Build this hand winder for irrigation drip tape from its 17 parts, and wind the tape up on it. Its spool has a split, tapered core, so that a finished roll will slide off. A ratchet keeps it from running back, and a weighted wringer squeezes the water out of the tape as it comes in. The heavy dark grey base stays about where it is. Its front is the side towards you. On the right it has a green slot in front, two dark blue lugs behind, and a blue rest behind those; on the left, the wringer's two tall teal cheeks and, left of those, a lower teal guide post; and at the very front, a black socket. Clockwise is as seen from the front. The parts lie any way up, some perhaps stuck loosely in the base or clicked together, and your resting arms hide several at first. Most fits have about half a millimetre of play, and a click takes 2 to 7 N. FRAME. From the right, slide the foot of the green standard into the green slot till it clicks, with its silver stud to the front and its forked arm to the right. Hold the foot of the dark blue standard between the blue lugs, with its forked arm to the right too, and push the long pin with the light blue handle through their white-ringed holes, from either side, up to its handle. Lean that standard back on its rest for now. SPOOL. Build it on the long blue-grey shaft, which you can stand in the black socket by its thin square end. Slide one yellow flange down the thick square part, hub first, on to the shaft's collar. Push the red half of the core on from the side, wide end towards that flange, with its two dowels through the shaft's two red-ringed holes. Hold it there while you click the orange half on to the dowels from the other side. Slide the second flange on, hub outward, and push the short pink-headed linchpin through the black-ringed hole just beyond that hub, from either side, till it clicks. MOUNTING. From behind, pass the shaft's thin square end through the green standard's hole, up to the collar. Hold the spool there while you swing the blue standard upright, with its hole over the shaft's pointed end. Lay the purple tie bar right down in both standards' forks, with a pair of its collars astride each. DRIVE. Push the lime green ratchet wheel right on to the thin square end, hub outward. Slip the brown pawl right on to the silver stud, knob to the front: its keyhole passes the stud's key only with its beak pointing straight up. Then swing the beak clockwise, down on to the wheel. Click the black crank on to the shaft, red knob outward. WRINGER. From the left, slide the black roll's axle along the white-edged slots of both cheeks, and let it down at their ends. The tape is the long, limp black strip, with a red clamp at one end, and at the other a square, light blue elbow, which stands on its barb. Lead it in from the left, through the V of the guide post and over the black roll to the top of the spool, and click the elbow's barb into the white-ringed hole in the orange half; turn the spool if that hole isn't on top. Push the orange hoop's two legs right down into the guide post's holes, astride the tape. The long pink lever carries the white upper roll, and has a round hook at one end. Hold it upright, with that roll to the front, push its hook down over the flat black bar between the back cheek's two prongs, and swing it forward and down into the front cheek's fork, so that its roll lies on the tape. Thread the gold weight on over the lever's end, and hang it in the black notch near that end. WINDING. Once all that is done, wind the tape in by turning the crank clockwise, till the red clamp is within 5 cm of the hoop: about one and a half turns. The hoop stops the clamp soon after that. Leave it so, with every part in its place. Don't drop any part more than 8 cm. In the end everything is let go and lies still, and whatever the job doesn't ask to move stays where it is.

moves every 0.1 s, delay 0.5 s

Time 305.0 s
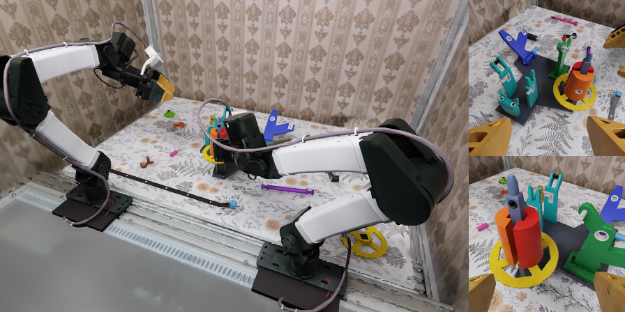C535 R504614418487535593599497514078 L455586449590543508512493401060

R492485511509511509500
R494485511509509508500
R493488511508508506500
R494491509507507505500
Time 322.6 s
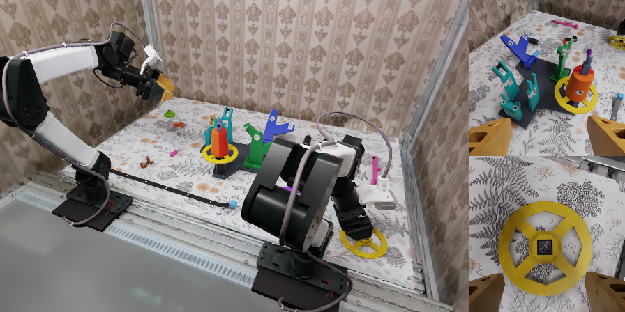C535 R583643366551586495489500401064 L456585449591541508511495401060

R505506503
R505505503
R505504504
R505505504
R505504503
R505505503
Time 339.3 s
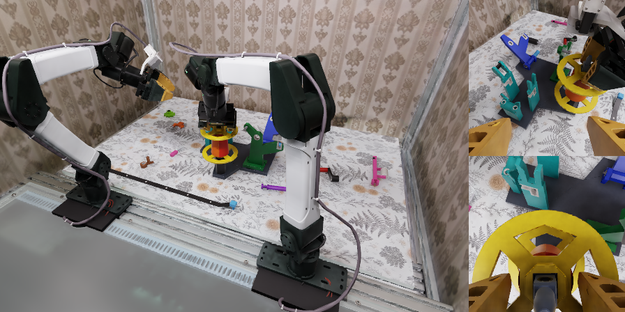C535 R493612433505586551600500491052 L456585449591541508511495401060

hold
R502490497498500499500
R505481494497500497500
R502468497498500499500
R500462500500500500500
R502475498
R504491495497500498500
R506503493495500496500
R505504494496500497500
R504502495497500498500
R503500496
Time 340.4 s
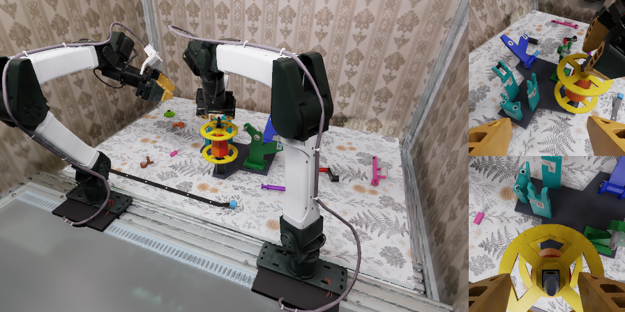C535 R492601435503584554600503491052 L456585449591541508511495401060

R502500497
R501499499
hold
hold
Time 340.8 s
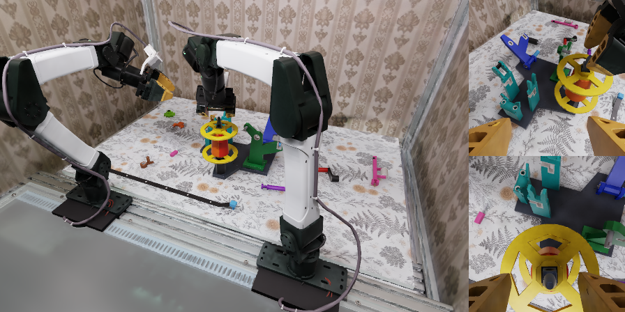C535 R492600434504585552600501491052 L456585449591541508511495401060

hold
hold
hold
hold
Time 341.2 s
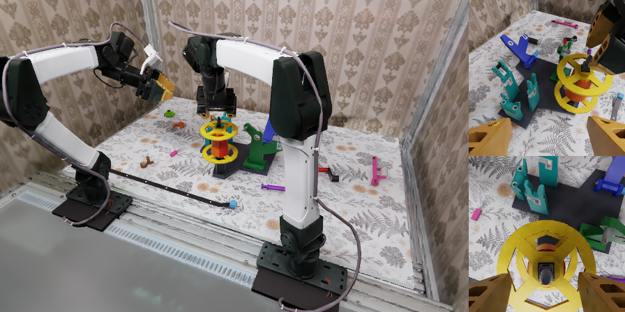C535 R493601433505586551600500491052 L456585449591541508511495401060

R498485495502499501500 L494499496497501501500
R496472489503497503500 L487498492495502501500
R497472489503497503500 L488498491495502501500
R504469484507492504500 L483492498500500501500
R514465479510488505500 L478489503503498502500
R528468476514483506500 L475497508503492504500
R536474480517481507500 L477508508501488506500
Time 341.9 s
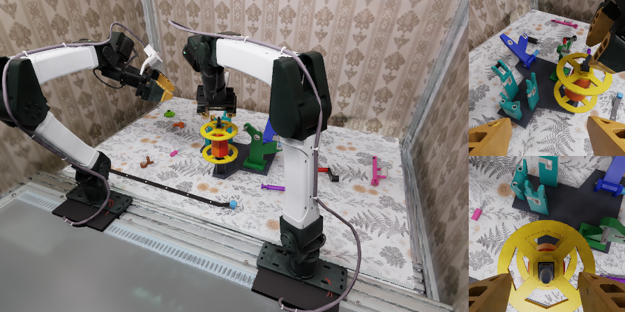C535 R493599433505586551600500491052 L455586448590542508512494401060

R527484491515485505500 L485513502498491506500
R523489497516482505500 L489526502495487508500
R521492499517479505500 L492535504492483510500
R516494497514482504500 L494532505493484508500
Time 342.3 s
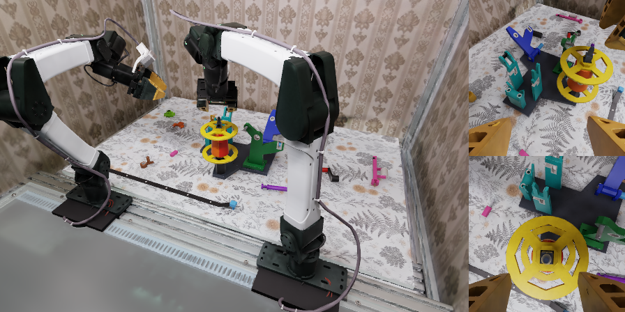C535 R494593428499584554600503498052 L448584450588545513517495402060

R520486496517482505500 L495530509495482509476
R518483496520479505500 L495531514496479509476
R525490493519478505500 L495541515494477511486
R526489492520478504500 L493544517493474512500
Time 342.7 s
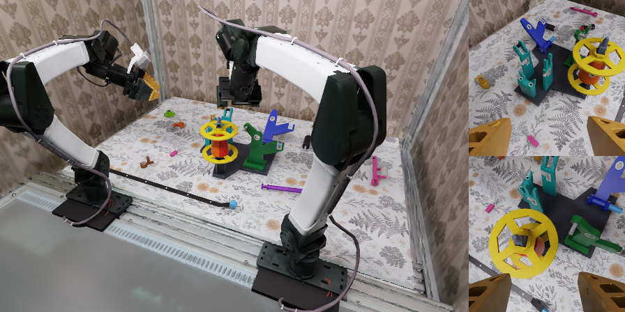C535 R506590423488579561599507512052 L444587450584549521526496404060

R518490492519476505500 L492543520494473512500
R514495491517475504500 L492541520496472512500
R512494491517475504500 L492539520498471512500
R512491490518476504500 L492537521498471512500
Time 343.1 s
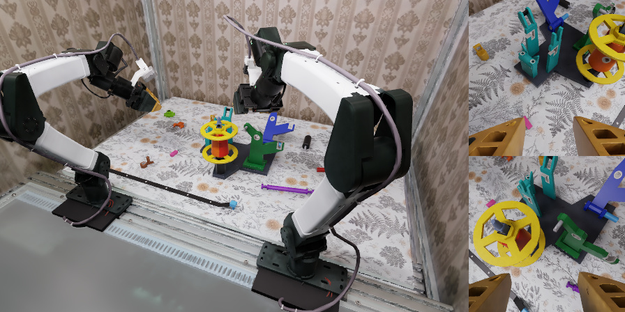C535 R517591421478573565597508524052 L443598449576559528540491409038

R512489490519477504500 L493537521499471511500
R512489489519478503500 L493537522498472511500
R503494490514481503500 L494527519500478507500
R499498490510484503500 L495523519501481506500
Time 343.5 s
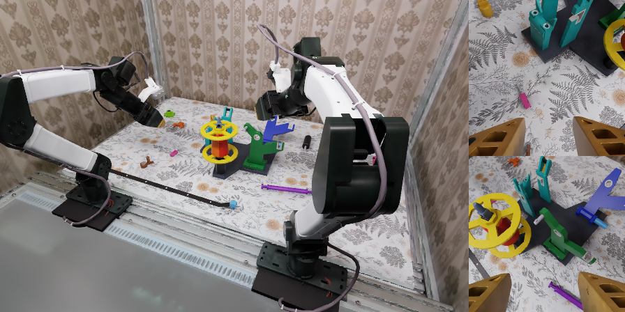C535 R529592419466565568593510536052 L443613449561572533558488420037

R498498491509486503500 L497521517502483505500
R499497492508489503500 L500517516503486504500
R500497493507491503500 L499518514502488504500
R497496494507492503500 L498515513503490503500
